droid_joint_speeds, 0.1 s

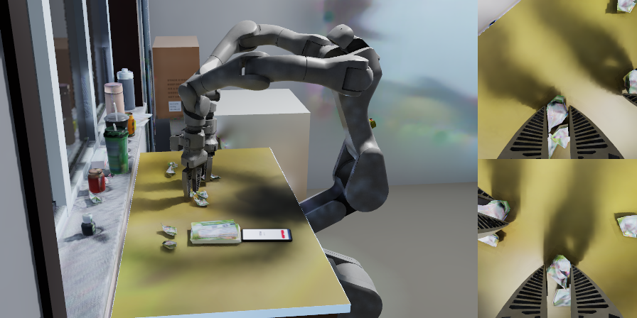R joints 39 -37 -133 -96 145 -48 -34, 476 -162 27, 5 2 -100, 39 -92 0, 42. L joints -29 2 123 -59 -139 61 21, 529 -19 28, 7 -5 -100, -62 -79 0, 38. Camera 531 1788 811, -9 -93 -34, -100 10 0

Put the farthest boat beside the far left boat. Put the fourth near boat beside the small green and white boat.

[0.15, -0.17, 0.27, -0.05, 0.27, -0.32, -0.36, 0.64, -0.27, 0.06, -0.06, -0.08, -0.23, 0.20, 0.11, 0.69]
